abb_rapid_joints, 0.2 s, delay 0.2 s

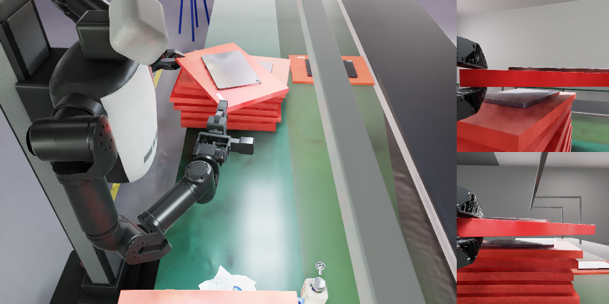R joints -11 -9 50 -103 -106 30 -11, 271 286 267, 14 99 -1, -1 -1 -100, 21. L joints 102 33 37 -102 -34 -19 68, 77 588 268, 98 19 -2, -2 0 -100, 21. Camera 341 -747 1013, -4 73 -68, 100 6 0
T_ROB_R: MoveAbsJ [-11.0,-8.8,49.5,-103.1,-106.5,29.9,-10.8], vmax, fine, tool0;
T_ROB_R: g_MoveTo 21.5;
T_ROB_L: MoveAbsJ [101.6,32.8,37.4,-102.4,-33.7,-19.1,68.0], vmax, fine, tool0;
T_ROB_L: g_MoveTo 21.4;

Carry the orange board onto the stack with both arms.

T_ROB_R: MoveAbsJ [-21.7,-1.9,57.9,-90.7,-109.2,26.5,-7.8], vmax, fine, tool0;
T_ROB_R: g_MoveTo 0.0;
T_ROB_L: MoveAbsJ [97.7,34.4,38.4,-92.3,-31.0,-24.9,68.8], vmax, fine, tool0;
T_ROB_L: g_MoveTo 0.0;
